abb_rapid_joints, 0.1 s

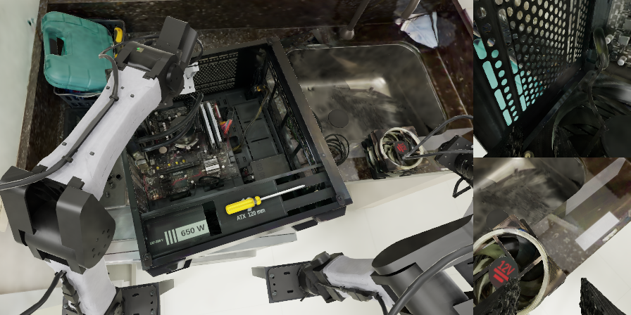R joints -62 89 68 -30 -16 -15, 234 -577 169, 53 -40 -75, -65 -76 -5, 43. L joints -26 116 107 -60 -36 56, 461 120 180, 51 40 -76, -80 -11 -59, 24. Camera 60 -2 739, 34 -12 -93, -13 -99 8
T_ROB_R: MoveAbsJ [-62.3,89.2,68.5,-30.4,-16.4,-15.4], vmax, fine, tool0;
T_ROB_R: g_MoveTo 43.2;
T_ROB_L: MoveAbsJ [-26.2,116.3,107.0,-60.0,-35.6,56.2], vmax, fine, tool0;
T_ROB_L: g_MoveTo 24.2;

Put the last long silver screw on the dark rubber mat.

T_ROB_R: g_MoveTo 43.3;
T_ROB_L: MoveAbsJ [-25.4,115.2,107.0,-59.5,-34.3,56.5], vmax, fine, tool0;
T_ROB_L: g_MoveTo 25.2;
